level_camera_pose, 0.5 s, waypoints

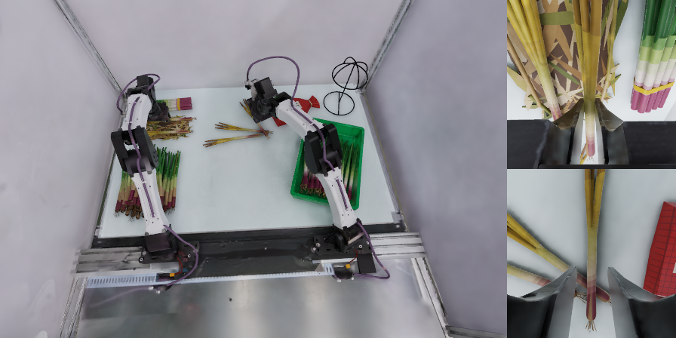R 14 897 708, -32 78 55, 86 0 50, 34. L -380 906 705, -14 94 31, -2 -32 95, 12. Camera 963, -1 89 45, 100 1 0
R504724427468578555586500550034 L405726426486594531498468595012

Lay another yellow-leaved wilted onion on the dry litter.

R504723427468577555587500550034 L401734424482595524496475597011
